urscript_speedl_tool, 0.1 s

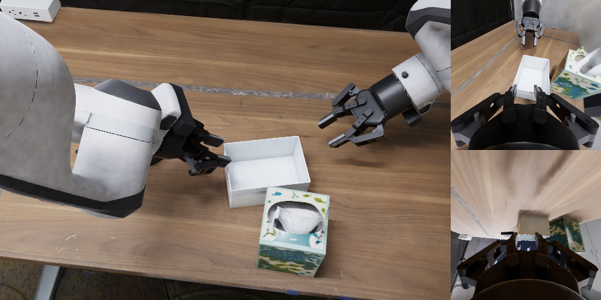R 216 694 490, -79 57 -23, 30 3 -95, 40. L -14 676 432, 72 67 20, 31 -5 -95, 40. Camera 796, 0 84 54, 100 0 0

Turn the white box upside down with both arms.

speedl(in_tool([-0.007, -0.041, 0.019, -0.31, -0.02, -0.21]), a=5) # right
rq_move(134) # right
speedl(in_tool([-0.044, 0.078, -0.016, 0.28, -0.06, -0.24]), a=5) # left
rq_move(135) # left
